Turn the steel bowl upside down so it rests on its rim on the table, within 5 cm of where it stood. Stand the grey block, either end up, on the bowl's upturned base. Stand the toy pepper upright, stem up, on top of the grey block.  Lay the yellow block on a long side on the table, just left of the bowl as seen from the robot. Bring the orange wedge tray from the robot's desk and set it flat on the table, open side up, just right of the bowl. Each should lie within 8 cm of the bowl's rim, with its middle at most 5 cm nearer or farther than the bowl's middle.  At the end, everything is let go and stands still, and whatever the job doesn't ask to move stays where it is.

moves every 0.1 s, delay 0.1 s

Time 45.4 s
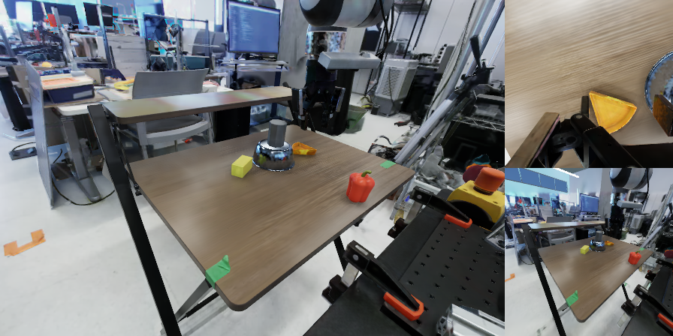C529 R545551402504600494406502465068e587422316

R556502366502525501505
R551506382502521501506
R539499407504518502500
R525490437505513503500
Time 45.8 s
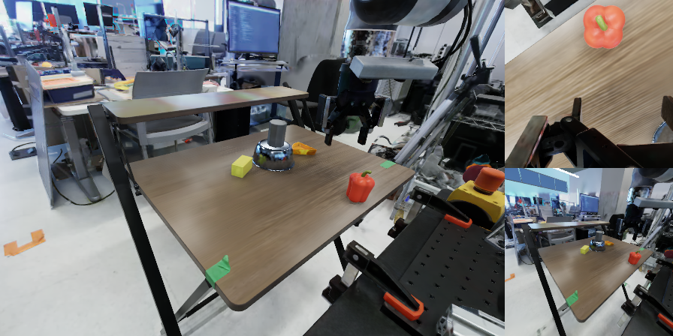C529 R557553368503600496401502489079e595406299

R517487457505509503500
R512488473504506502500
R509490482504504501500
R507492488503503500500
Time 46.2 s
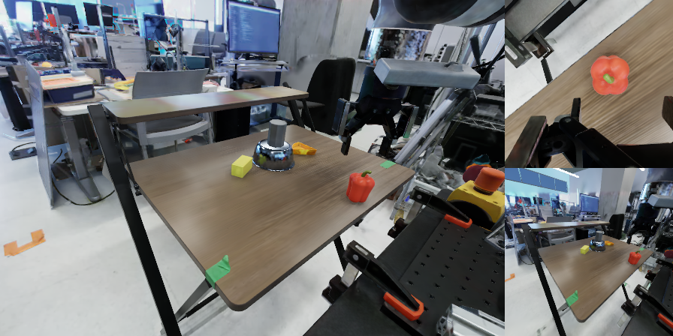C529 R560551360500600497400500495079e600401293

R505494490503502500500
R505494491503501500500
R505494491
R504495491
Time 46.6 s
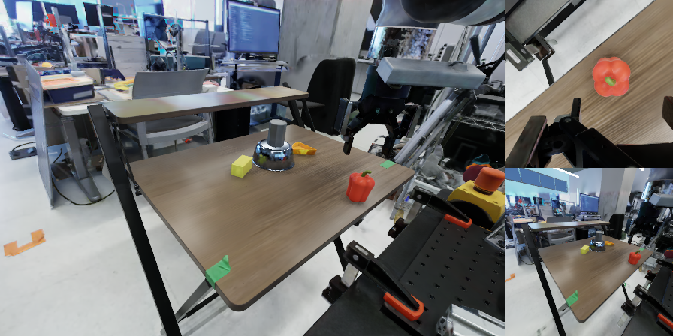C529 R560550359501600499400501496079e601400291

R503495493
R502497496
hold
hold
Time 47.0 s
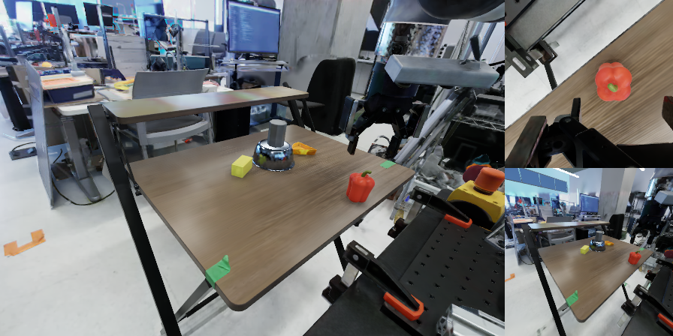C529 R561549357500600500400500497079e602399290

R500501503
R499502503
R499502503
R499502502
R499502502
R499502502
R499502502
R499502502
R499506502
R499510502
R499522501499498500500
R499532500499497500500
